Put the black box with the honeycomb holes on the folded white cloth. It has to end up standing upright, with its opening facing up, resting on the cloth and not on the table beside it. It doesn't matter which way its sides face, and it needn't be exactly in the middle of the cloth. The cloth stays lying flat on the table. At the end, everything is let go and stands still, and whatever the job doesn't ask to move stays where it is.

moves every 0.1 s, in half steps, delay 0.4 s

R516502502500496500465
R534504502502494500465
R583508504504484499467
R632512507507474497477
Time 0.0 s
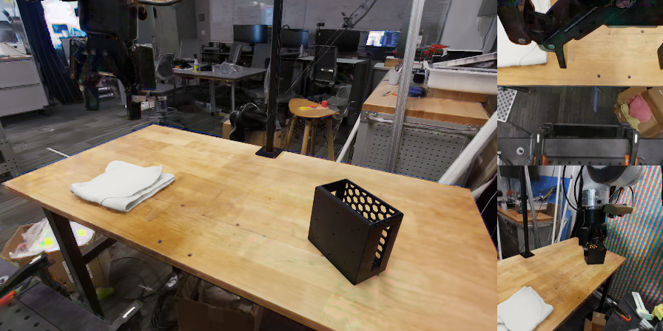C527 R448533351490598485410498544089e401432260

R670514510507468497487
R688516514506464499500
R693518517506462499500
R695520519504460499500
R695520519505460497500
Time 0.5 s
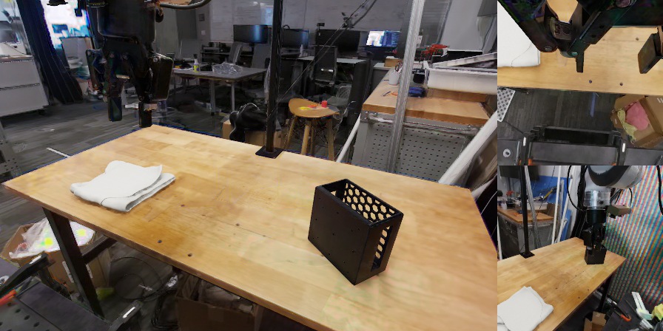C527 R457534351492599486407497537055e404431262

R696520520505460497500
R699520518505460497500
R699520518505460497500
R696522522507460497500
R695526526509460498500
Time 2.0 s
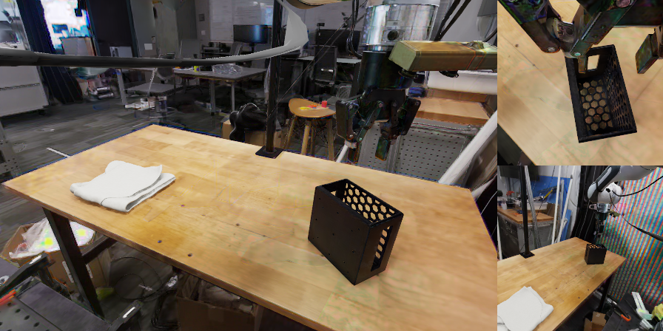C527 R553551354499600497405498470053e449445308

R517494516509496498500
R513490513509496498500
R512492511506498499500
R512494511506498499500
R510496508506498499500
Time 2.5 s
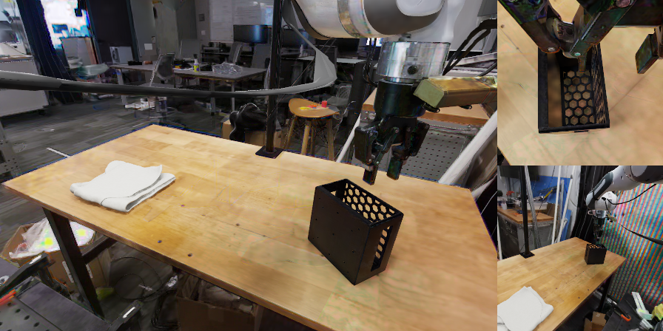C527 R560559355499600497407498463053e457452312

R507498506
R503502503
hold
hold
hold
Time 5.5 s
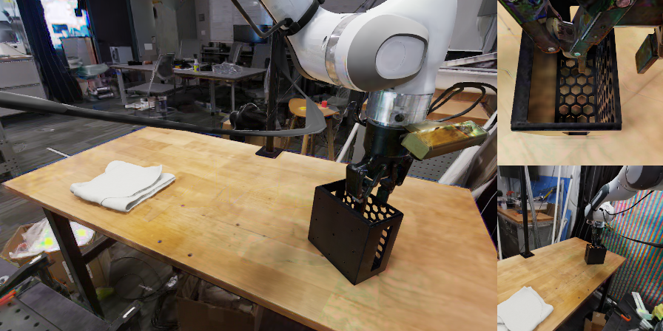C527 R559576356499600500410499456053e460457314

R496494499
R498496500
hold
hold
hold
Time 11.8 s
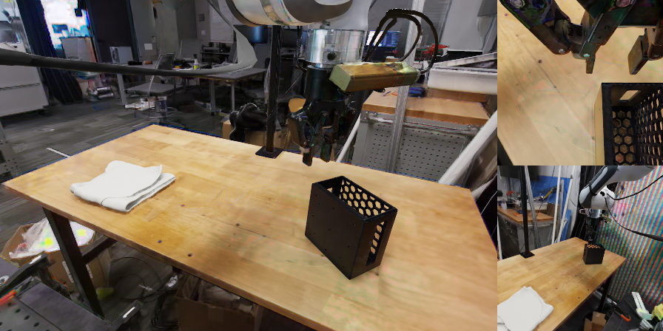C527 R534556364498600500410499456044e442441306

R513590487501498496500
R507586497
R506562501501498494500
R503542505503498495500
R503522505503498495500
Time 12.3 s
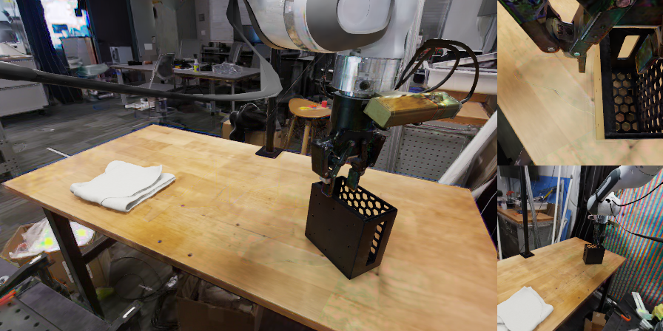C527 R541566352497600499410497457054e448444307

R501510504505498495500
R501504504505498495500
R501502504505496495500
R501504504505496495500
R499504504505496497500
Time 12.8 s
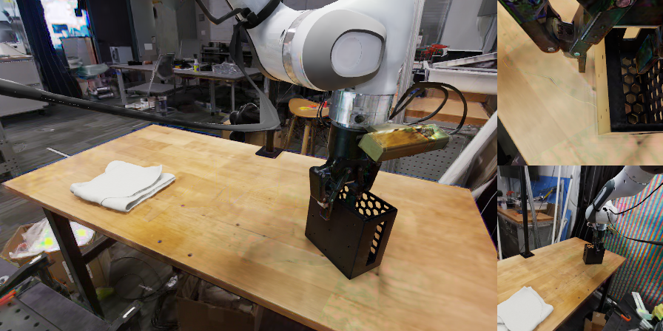C527 R542576351497600497410496457054e451447310

R498504502
hold
R499498496
R498496498
R496494499
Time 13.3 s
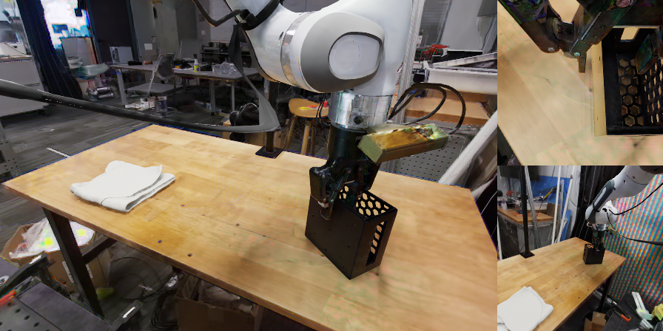C527 R542576352499600498410498456054e451448310

R496494501
R496494501
R496496499
hold
hold
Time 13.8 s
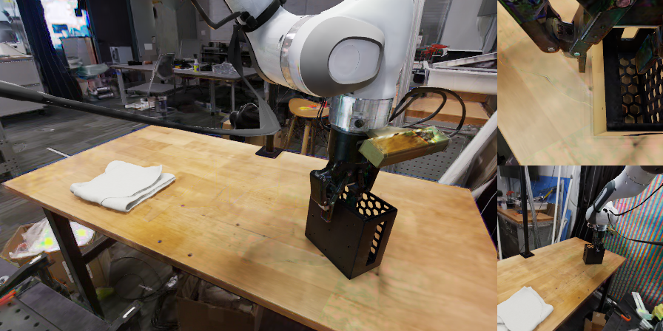C527 R543577352499600499410499456054e452447310

hold
hold
hold
R502500500500500500460
R502500500500500500460
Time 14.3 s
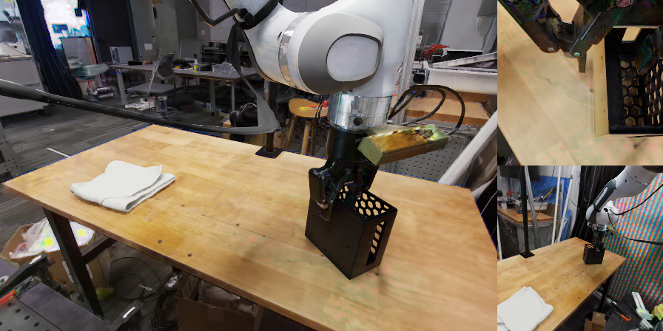C527 R542576352499600500410499456054e451447309

R502500500500500500460
R502500500500500500460
R502500500500500500469
R502500500500500500479
R502500500500500500488
R502500500500500500488
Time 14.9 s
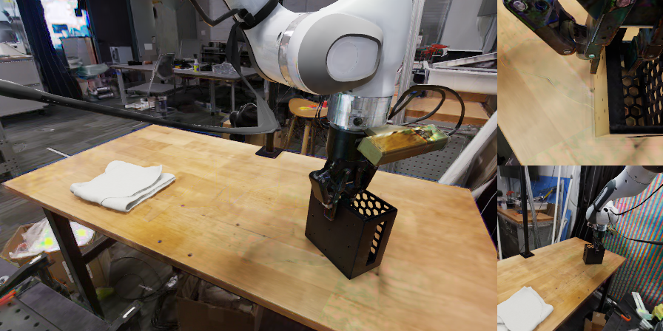C527 R542576352499600500410499456027e451447309

R502500500500500500488
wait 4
R502488500
R500474500
R486438507
R470402514
R427384531
R390378543
R351404551494502499490
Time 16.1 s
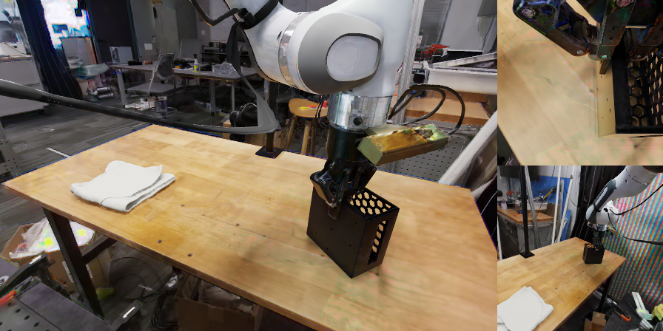C527 R542575352499600500410499456013e450446308

R328434553494504499490
R318464551494504499490
R319482547494504499490
R326490545495504497490
R334492547495504495490
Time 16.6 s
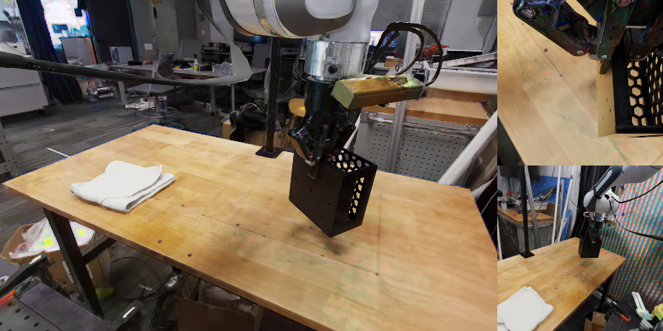C527 R529558362499600502411500454013e440439303

R339492552497506493490
R342492555498506491490
R344492555498504491490
R346492555500504492490
R348492558500504492490
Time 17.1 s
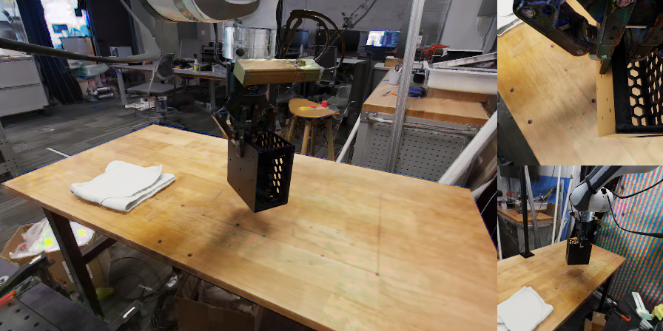C527 R495556375496600500411496454013e427433297

R349492558500506492490
R351492561500506492490
R351494563502506492490
R352496565502504492490
R351498569502504492490
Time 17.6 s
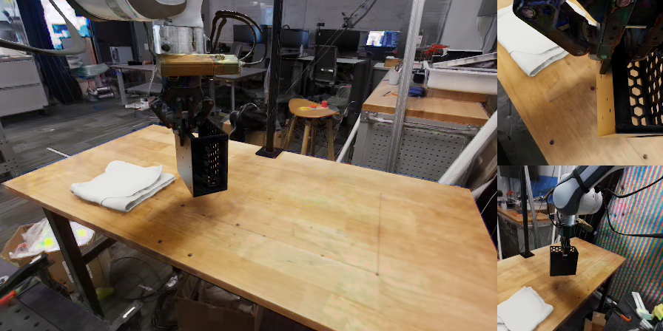C527 R463556387496600499411496454013e419431295

R355504572502506492490
R359514579501506494490
R383528572499506494490
R407542567499504494490
R447546552499504494490
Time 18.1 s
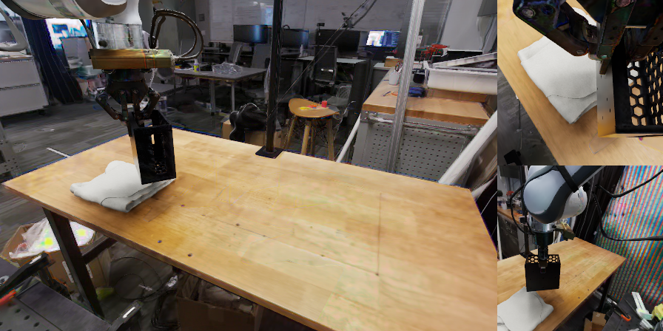C527 R432555398497600499411497454013e415431297

R475544539499504494490
R495530530501506494490
R503516523501506494490
R504504519501504494490
R506500518502504492490
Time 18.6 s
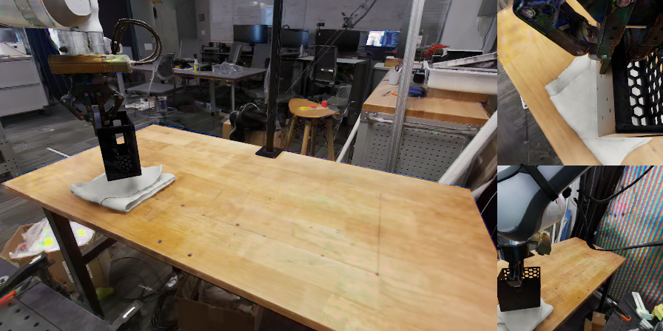C527 R410560407497600499411497454013e413433304

R505498515502504492490
R505500513501504494490
R502502511
R500502508
R499502506
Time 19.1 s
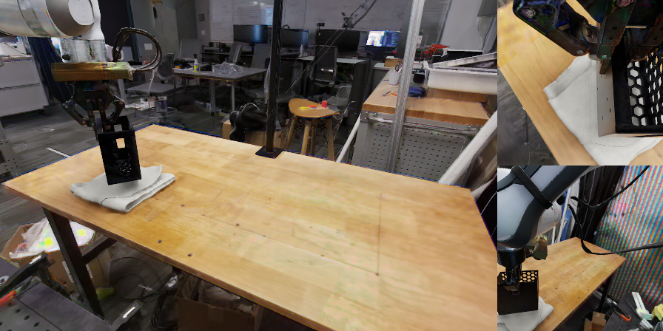C527 R410562409497600499411497455013e413435308

R500502502
hold
hold
hold
hold
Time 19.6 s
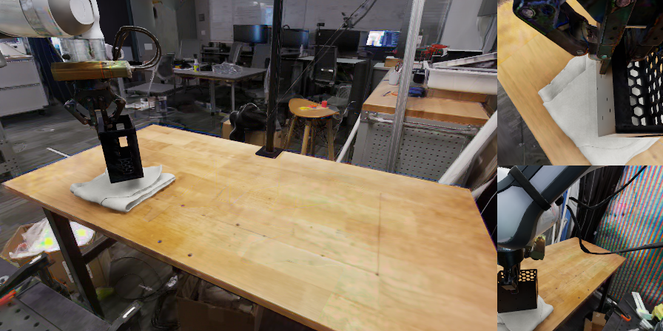C527 R410562410499600499410499456013e413435309

R502504498
R502510498
R502514498
R500520498
R500522498
R501522496
R501522496
R501522496
R501520494
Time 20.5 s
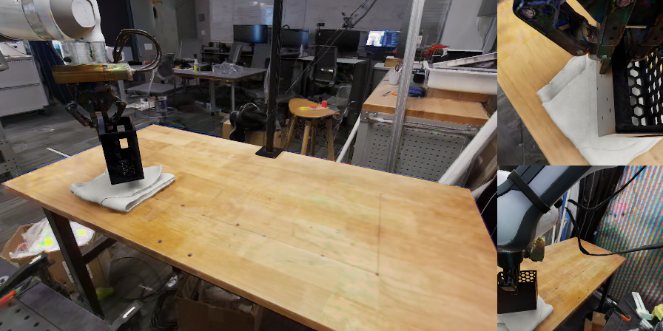C527 R410564411499600499410499456013e414436310

R501520494
R501522494
R501520494
R500522492
R500522492
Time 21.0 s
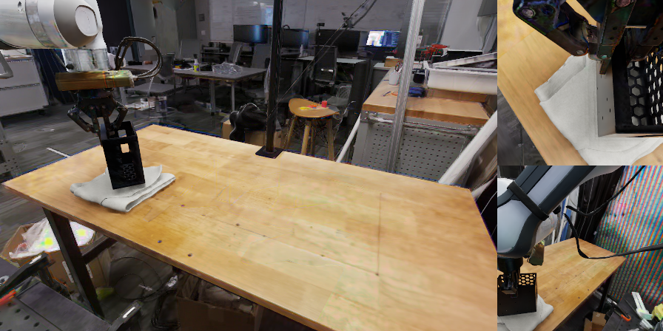C527 R410568411499600499410499456013e414437313

R500520492
R500518492
R500516492
R500516490
R502516490
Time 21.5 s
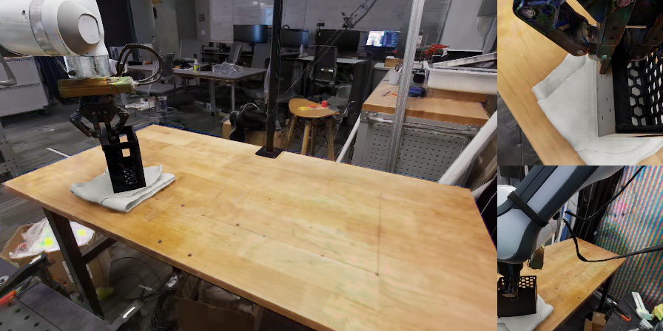C527 R410571411499600499410499456013e415438314

R500500500
hold
hold
hold
hold
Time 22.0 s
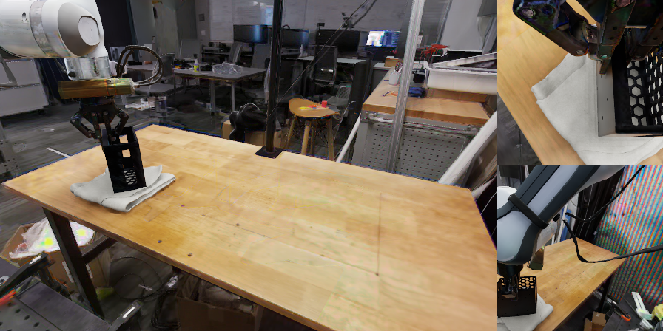C527 R410571412499600499410499456013e415438315

R501502496500500500540
R501502496500500500540
R501502496500500500540
R501500496500500500530
R499500496500500500521
R499498496500500500512
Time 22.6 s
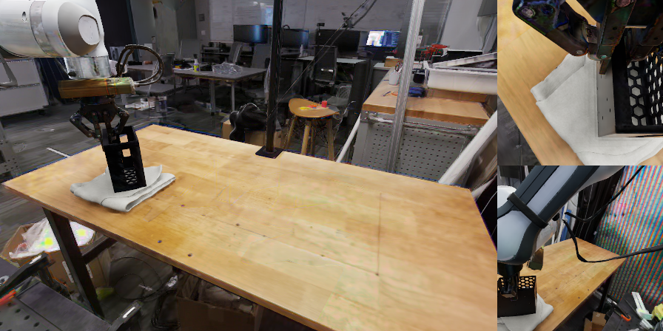C527 R410571412499600499410499456018e415438315

R499488496
R501476496
R501444496
R501412496
R500390492
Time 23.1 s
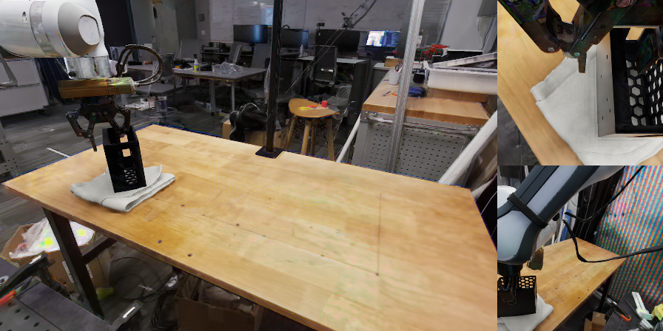C527 R410571412499600499410499456054e415438315

R498382489
R493402486
R491428486495498505500
R489458485495498505500
R489480487494496507500
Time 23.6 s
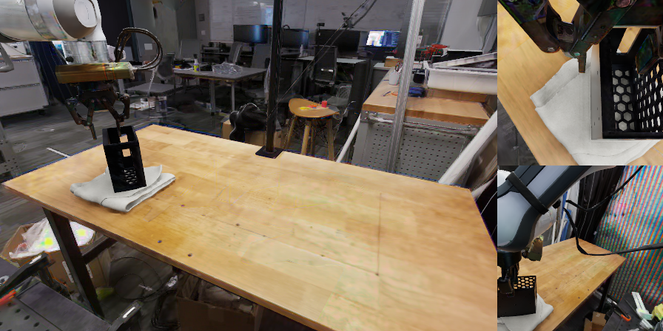C527 R411564413501600501410501456054e414436311

R488492489494496507500
R488494489494496507500
R488494489494496507500
R488494491496496507500
R491494494497496505500
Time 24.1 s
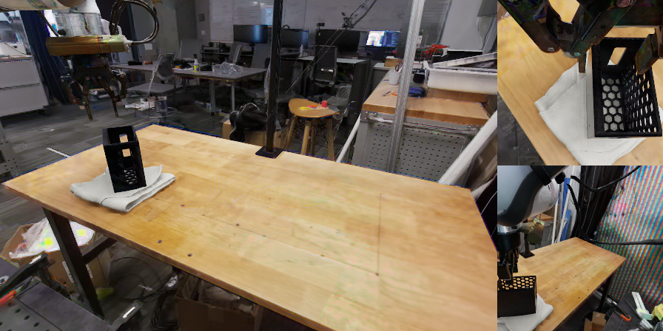C527 R412551413502600501409502458054e412433304

R495494497
R498494498
R500496498
hold
hold
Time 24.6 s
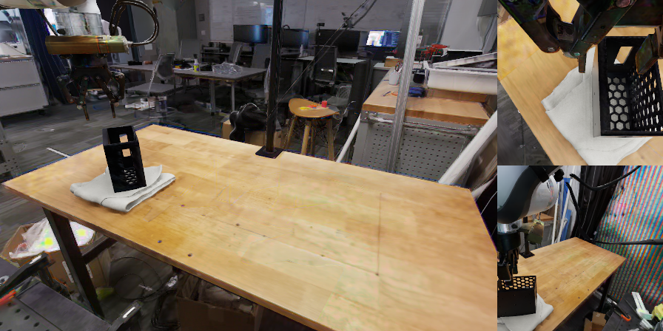C527 R410551412499600499410499456054e412433304

hold
hold
hold
hold
hold
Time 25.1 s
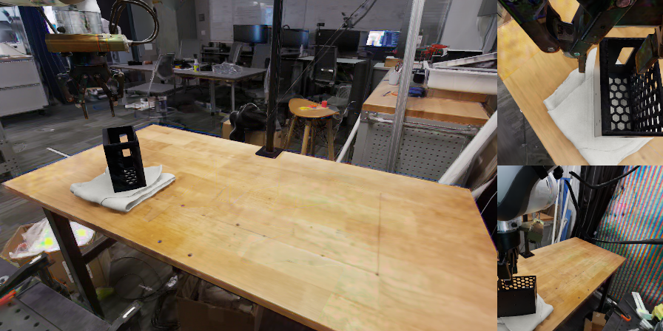C527 R410550412499600499410498456054e412433304

hold
hold
hold
hold
hold
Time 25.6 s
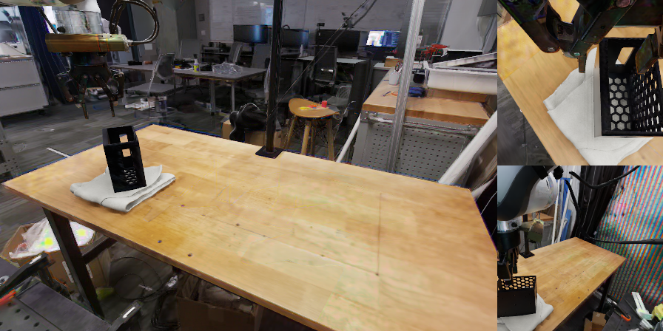C527 R410550412499600499410498456054e412433304

hold
hold
hold
hold
hold
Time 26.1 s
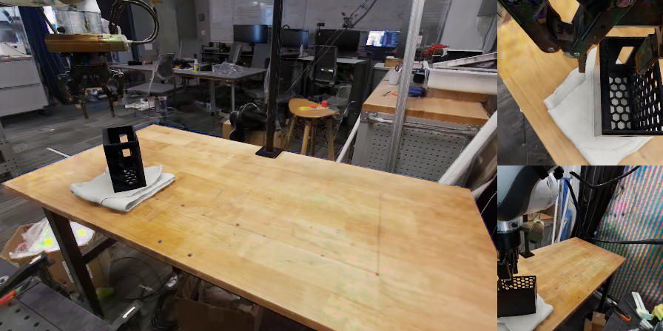C527 R410550412499600499410498456054e412433304

done
